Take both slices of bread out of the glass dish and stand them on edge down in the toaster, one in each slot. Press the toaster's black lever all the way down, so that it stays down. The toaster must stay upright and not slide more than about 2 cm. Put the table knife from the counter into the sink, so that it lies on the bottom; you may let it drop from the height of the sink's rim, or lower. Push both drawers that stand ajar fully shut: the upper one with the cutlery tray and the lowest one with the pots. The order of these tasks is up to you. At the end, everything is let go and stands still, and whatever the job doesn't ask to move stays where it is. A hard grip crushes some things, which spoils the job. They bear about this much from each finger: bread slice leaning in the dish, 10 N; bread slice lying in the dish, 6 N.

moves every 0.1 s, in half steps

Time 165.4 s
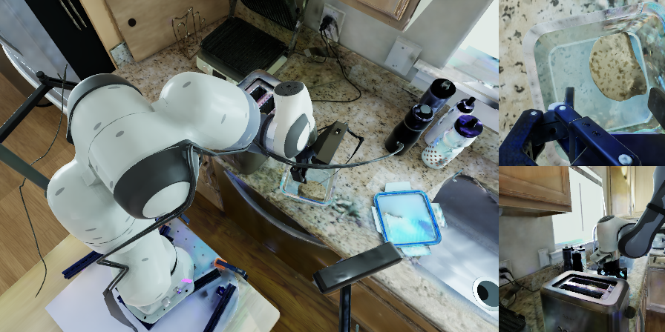C564 R544727354529594482449499414072e457594303

R505500503
R503500504
R503500504
hold
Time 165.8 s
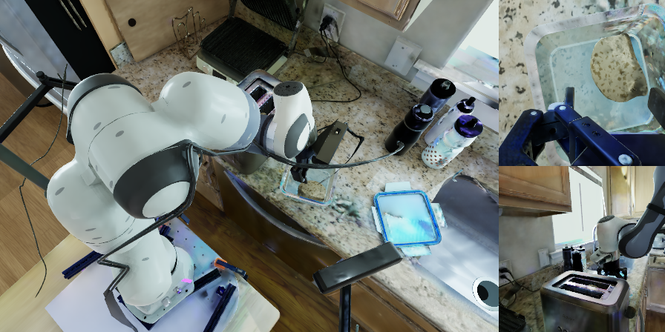C564 R544727354529594483450500414072e457594303

hold
hold
hold
hold
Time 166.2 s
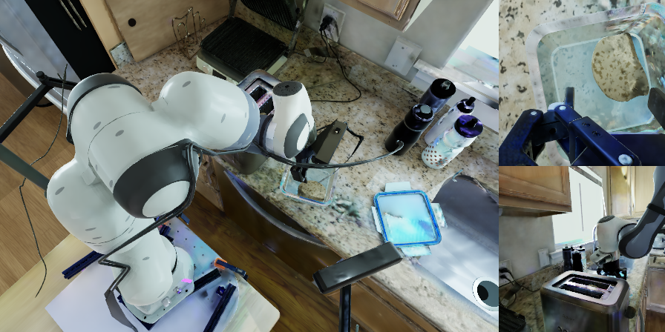C564 R544727355530594483450500414072e457594303

hold
R493500497501496510460
R485500494505494520460
R472498490509488533460
